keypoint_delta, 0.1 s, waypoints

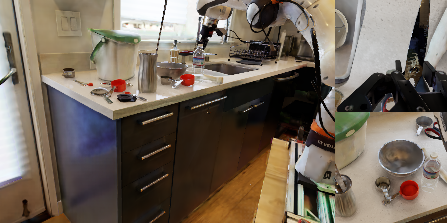R 193 146 1359, -18 97 18, -41 9 -91, 33. Camera 273, 2 35 94, 100 -7 0

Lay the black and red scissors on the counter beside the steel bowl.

R524551507482502474502494538
